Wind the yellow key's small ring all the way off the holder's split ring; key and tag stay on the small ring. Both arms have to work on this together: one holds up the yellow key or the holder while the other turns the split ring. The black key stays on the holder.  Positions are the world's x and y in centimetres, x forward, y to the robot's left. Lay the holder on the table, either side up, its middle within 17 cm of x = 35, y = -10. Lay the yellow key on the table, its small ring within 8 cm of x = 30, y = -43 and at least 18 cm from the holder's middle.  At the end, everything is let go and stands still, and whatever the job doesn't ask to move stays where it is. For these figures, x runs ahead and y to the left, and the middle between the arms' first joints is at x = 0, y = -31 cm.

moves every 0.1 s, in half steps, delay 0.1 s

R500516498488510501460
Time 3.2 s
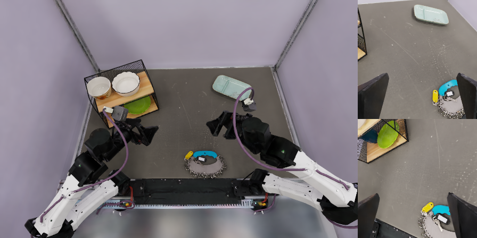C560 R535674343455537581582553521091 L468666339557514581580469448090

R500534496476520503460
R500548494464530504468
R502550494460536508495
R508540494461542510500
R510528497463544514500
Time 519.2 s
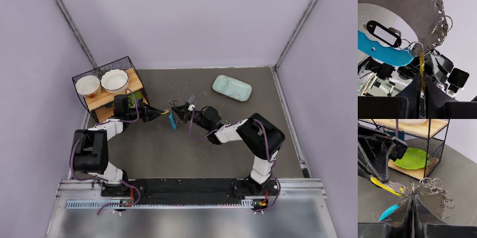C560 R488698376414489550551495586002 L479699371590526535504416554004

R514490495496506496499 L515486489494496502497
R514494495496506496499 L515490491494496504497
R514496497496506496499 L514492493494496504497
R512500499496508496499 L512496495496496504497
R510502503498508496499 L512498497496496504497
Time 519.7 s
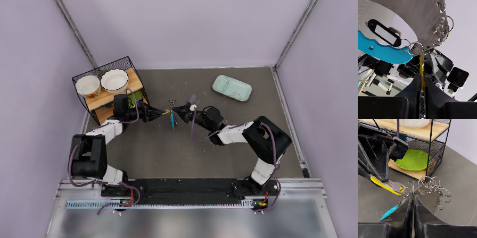C560 R489694374414489550551495586002 L480696369590526534504416555004

R510504505498508498499 L510500501496494504497
R510504505498508498499 L510502501496494504497
R510504507498508498499 L510500501498496504497
R508504506498508498499 L510500503
R508502506498508498499 L510500503
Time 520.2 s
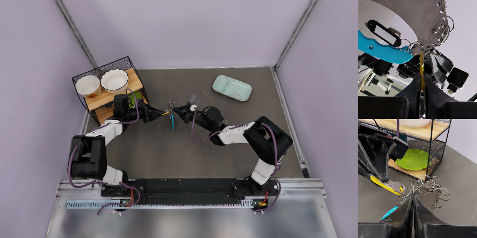C560 R490694373414490550551495586002 L480696368590527534504417556004

R508502506498508498499 L510500503
R508502506498508498499 L510500503
R508502506498508498499 L510500503
R508502506498508498499 L510500503
R508502506498508498499 L510500503
R508502506498508498499 L510500503
R508502506498508498499 L510500503
R508502506498508498499 L510500503
R508502506498508498499 L510500503
R508502506498508498499 L510500503
R508502506498508498499 L510500503
R508502506498508498499 L510502501
R508502506498508498499 L512506501
R508502506498508498499 L514508499
R508502506498508498499 L514512499
R508502506498506498499 L516514497
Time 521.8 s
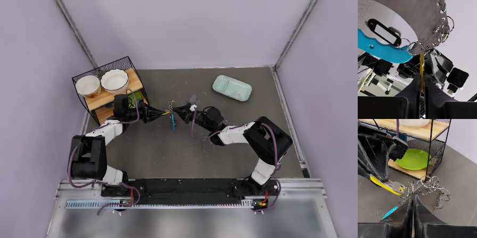C560 R490695373414490550551495586002 L480696368590527534504417556004

R508500506498506498499 L518516495
R508498506500506498499 L518516493
R508496506500506500499 L521516491
R506494506502506500499 L523514491
R506490506502506500499 L523512489
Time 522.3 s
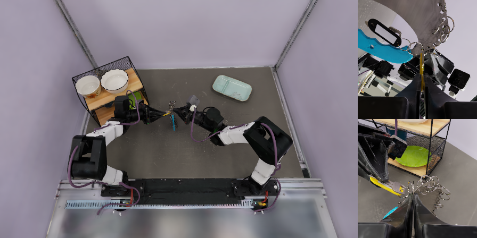C560 R490696373414492551551496586002 L481698368590527535503417556004

R506488506502506502499 L523512489
R504486506504506502499 L523510487
R504484506504504502499 L521508487
R504482506504504502499 L521506487
R502482504504504502499 L521506487
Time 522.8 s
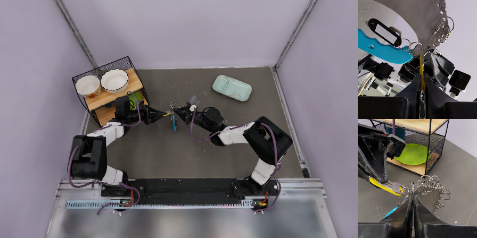C560 R490697373415493551552496585002 L481698368589528536503417556004

R502482504504504502499 L521506487
R502482504504504502499 L519506487
R502482504504504502499 L519506487
R502482504504504502499 L519506485
R502482504504504502499 L519506485
R502482504504504502499 L519506487
R502482504504504502499 L519506487
R502482504504504502499 L515504491
R502482504504504502499 L508504496
R502482504504504502499 L504504502
R502482504504504502499 L500502506
R502482504504504502499 L500502506
R502482504504504502499 L497502510
R504482504504504502499 L493502516
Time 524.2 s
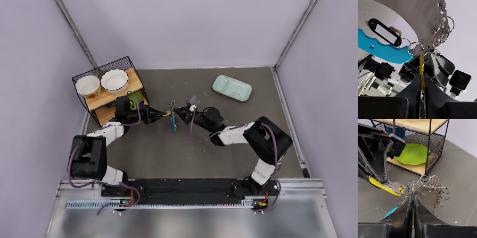C560 R490697373415493551552496585002 L481698368589528536504417556004

R504484506504504502499 L493502516
R502486506 L495506516
R502490504 L497510514
R502492504 L497512514
R502492504 L499512512
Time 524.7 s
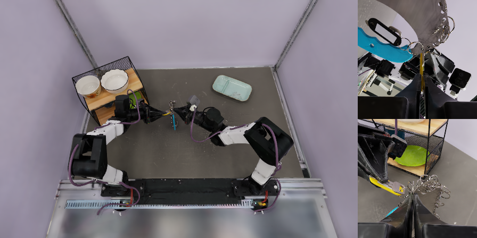C560 R490696373415492552553496585002 L481697368590527533504416555004

R502492504 L499514512
R500494504 L499514510496496502497
R500492504 L499516510
R500490504 L499514510
R500490504 L499514510
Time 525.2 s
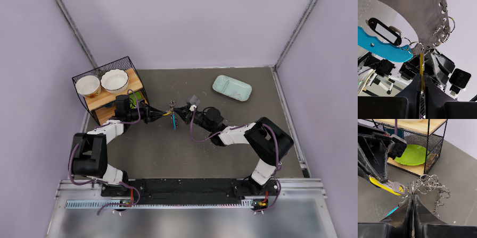C560 R491696374415493553553496585002 L481698368591527533504417555004

R500490504 L499516510498494502497
R500492504 L497516510498494502497
R500492502 L497516510498494502497
R498492502 L497516510496494502497
R498492500 L498516508496494502497
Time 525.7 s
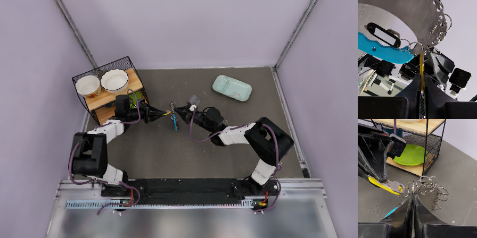C560 R491696374416493553554495584002 L481697369591526533504416554004

R498492500 L498516508494494504497
R498492498 L498516506494494504497
R496492498 L498516506494494504497
R496492498 L498514506496494504497
R498492498 L496512506496494504497
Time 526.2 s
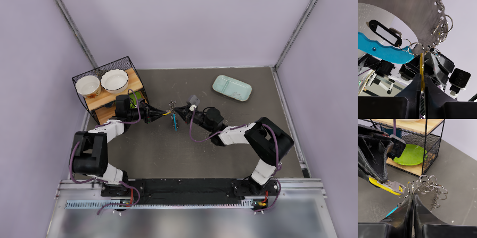C560 R491696374416493554554495584002 L481698369591526533504416554004

R498492498 L498512504498494504497
R498492498 L498510504498496504497
R498492498 L498510504
R498492500 L498506504
R498492500 L498506504
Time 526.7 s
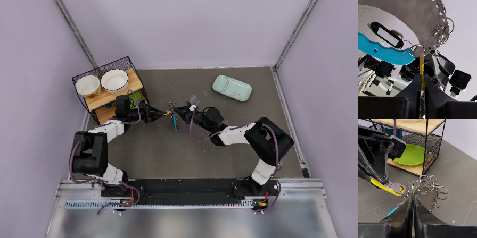C560 R491696374416493553554495584002 L481698369590526534504416555004

R498492500 L498506504
R500492500 L498504504
R500492500 L498504502
R500494500 L500504502
R500494500 L498504502
R500494500 L498504502
R500494500 L498504502
R500494500
R500494500 L502504500
R500494500 L502504500
R500494500 L504506498
R500494502 L504506498
